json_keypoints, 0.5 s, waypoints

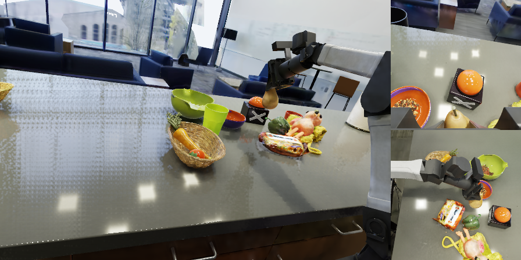R 576 -72 195, 85 -11 -52, -1 -98 18, 34. Camera -133 549 344, 83 -39 -40, -33 -92 21
{"arm": {"points": [474.4, -59.4, 257.1, 576.7, -46.0, 190.2, 576.0, -98.7, 200.1]}}

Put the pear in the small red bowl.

{"arm": {"points": [541.4, 41.6, 203.6, 637.7, 67.8, 133.6, 645.1, 26.7, 141.4]}}
